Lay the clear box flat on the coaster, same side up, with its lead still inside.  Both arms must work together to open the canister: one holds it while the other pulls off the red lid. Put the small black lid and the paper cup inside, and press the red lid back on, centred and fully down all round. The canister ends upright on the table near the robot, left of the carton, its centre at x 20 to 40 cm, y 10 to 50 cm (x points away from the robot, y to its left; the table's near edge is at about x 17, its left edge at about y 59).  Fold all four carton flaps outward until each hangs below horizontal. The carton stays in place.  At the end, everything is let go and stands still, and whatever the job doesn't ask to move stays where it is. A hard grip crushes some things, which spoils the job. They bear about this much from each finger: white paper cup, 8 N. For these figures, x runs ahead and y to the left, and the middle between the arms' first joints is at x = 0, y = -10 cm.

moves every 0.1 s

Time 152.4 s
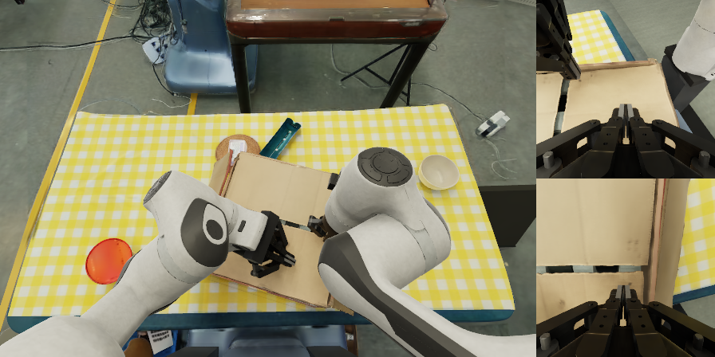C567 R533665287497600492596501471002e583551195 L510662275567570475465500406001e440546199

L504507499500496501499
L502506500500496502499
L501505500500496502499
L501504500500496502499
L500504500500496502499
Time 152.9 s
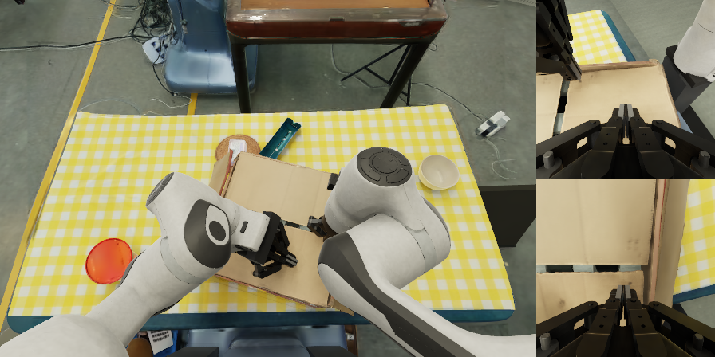C567 R533664287497600491596501471002e583551195 L511662275567570476466500406001e440546199

L500504499500496502499
L499503499
L499501499
hold
L498498500
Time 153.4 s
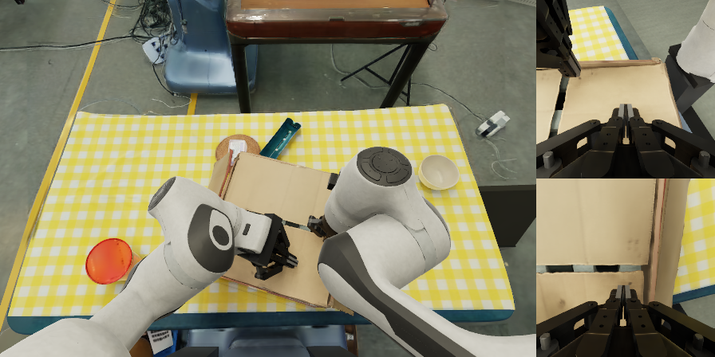C567 R533664287497600491596501471002e583551195 L511664275567571478469499405001e440546199

L498498500
L498498500
L499498500
L499498499
L499498499
L499498499
hold
R500503501 L502505498
R500505501 L504510497
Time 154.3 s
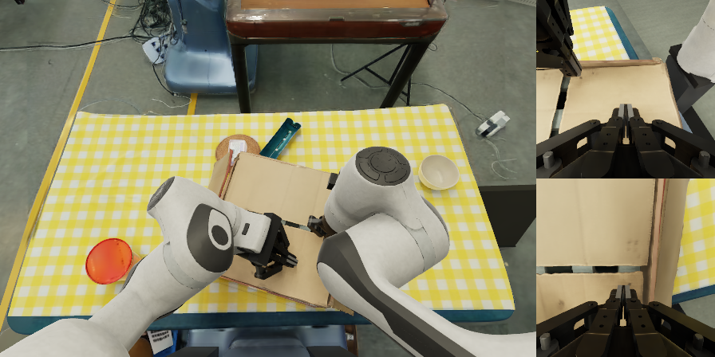C567 R533665287498600491596500471002e583551195 L511664275567571478470499405001e440546199

R500505501 L504511497
R500507502 L503512499
R500509503 L503512500
R499511504 L503513502
R499512504 L503514502
